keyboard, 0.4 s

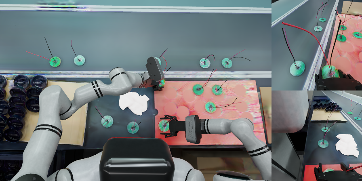R 155 796 2, -69 72 1, 1 0 100, 64. L 141 812 219, 56 80 19, 32 0 -95, 56. Camera 863, 3 98 21, 100 -3 0

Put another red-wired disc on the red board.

L> d10 f4 s19 e3 j1 x24
